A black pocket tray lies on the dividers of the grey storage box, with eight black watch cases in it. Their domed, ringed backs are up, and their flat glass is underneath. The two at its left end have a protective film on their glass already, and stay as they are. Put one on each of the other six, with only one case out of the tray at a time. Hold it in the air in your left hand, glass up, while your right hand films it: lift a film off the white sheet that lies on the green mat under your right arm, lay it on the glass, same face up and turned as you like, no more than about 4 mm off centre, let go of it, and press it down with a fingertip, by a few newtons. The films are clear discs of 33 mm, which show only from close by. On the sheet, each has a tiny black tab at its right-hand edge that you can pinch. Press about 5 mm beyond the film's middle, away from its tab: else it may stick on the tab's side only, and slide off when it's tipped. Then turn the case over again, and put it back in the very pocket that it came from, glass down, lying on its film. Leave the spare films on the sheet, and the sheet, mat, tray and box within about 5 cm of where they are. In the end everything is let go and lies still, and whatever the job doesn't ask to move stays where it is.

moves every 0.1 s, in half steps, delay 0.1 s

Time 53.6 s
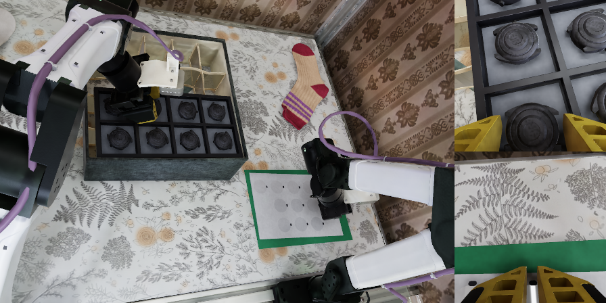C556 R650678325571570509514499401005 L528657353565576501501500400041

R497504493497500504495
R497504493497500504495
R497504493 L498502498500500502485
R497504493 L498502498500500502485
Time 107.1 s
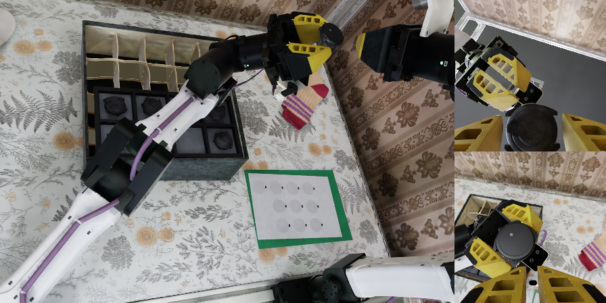C556 R586574346464564568590504544006 L580583349567428482522496598040

L506512511493500503490
R502502498 L506512511493500503490
R502504498 L504508509493500503490
R502504498 L504508509
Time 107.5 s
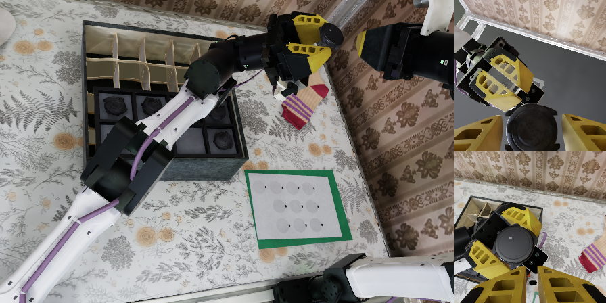C556 R586574346464563568590504544006 L581584350568429483522497598040

R502504498 L501500504
R502504498 L496488497
R502502498 L496488497
R502504498 L496488497
R502502498 L496488497
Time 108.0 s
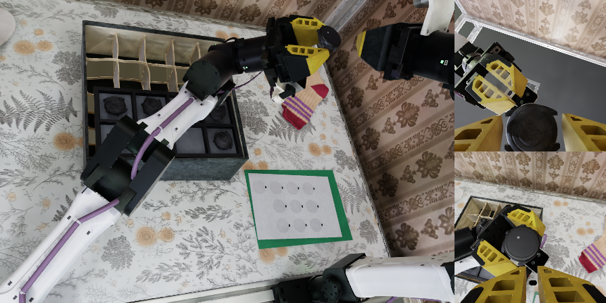C556 R586574346464563568590504544006 L581585351569429484522499598040

R502502498 L498490498
R502502498 L498494500
R502502498
R502504498
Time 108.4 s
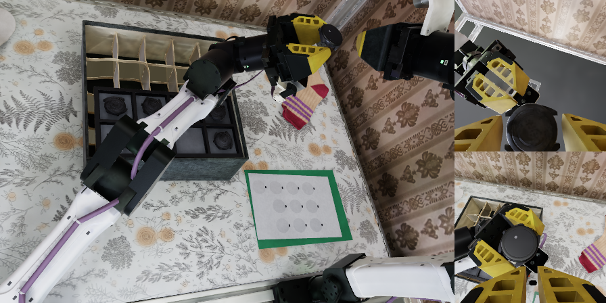C556 R586574346464563568590504544006 L581584350568429484522499598040

R502502498
R487502516502496500495
R474502529506490501495
R464502538507488504495
R465498534509488504495
R467500532507488504495 L501504504
R469504531506490501495 L501504504
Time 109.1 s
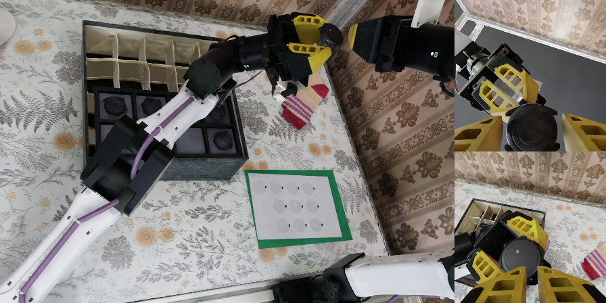C556 R583574350461562568588504547006 L581583350568429483522498598040

R469508531506490501495 L501504504
R472508529504490501495 L503510507
R473504525505490503495 L505512507
R473506523504490501495 L505512507
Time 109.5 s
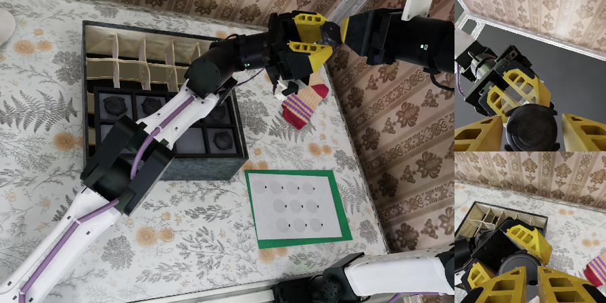C556 R580575352460561568587504549006 L580582350567428483522497598040

R475506524504490501495 L505512507
R475506524504492501495 L503512505
R478502518504492503495 L503510505
R483498513505494503495 L503512505
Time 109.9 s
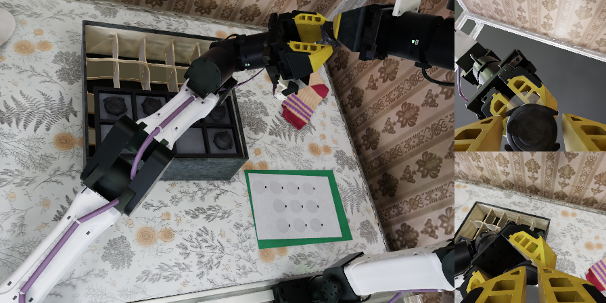C556 R578576355459562567586504550006 L580583350568428483522498598040

R486498509505494503495 L502506502
R486498509504494501495 L502506502
R488500508504494501495 L502506502
R489500506504494501495 L502506502
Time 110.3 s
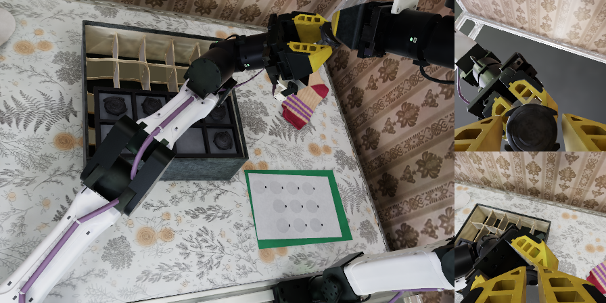C556 R578576355458561567586504551006 L581583350568429484522498598040

R489502506 L502506500
R493504505 L502506500
R495502503 L502504500
L500504502
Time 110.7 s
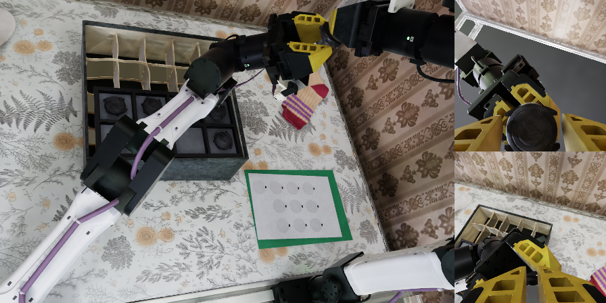C556 R577576356456559567585503553006 L581583350568429484522498598040

L500504500
L500504500
L502504500
L500504500
L500504500
L500504500
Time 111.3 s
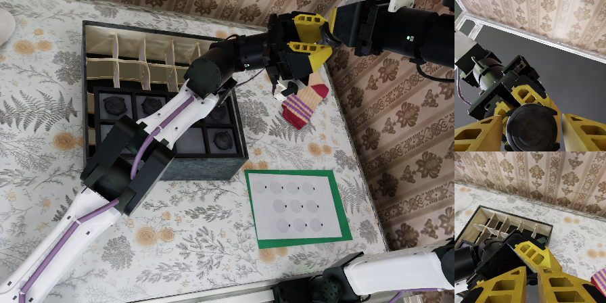C556 R576576356456559567585503553006 L581584351568429484522499598040

hold
L498498498
L498496498
L498496498
L498496498
L498496498
hold
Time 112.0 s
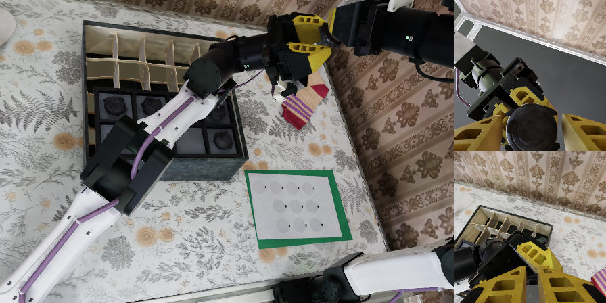C556 R576576356456559567585503553006 L581583350568429484522499598040

hold
L502508502
R502502500 L503510505
R502504500496502499495 L503510505
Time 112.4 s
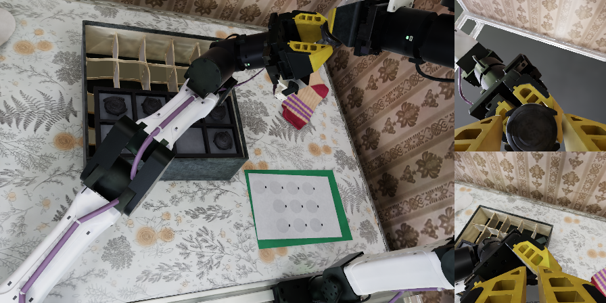C556 R576576356456559567585503553006 L580582350568428483522498598040

R502504500 L503510505
L502508502
R502498498498502500514 L502504502
R503496496500502500511
R505496497500502500508
